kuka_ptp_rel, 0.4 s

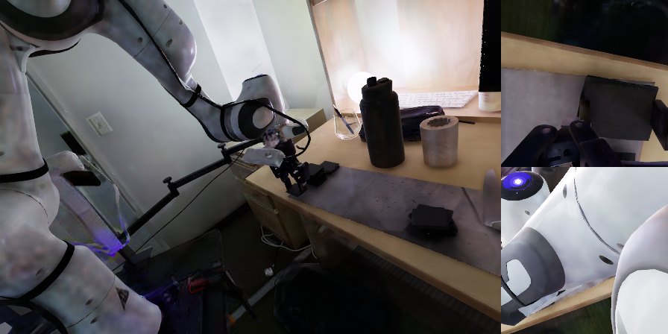R joints 16 29 12 -126 -13 152 4, 478 262 34, -2 -2 -100, -53 85 0, 51. Camera 387 -373 457, -1 91 -42, 91 -17 -38

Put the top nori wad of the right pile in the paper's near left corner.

PTP_REL {A1 0.03, A2 0.91, A3 -0.13, A4 0.40, A5 -0.08, A6 0.31, A7 0.01}
GRIP(11.2)
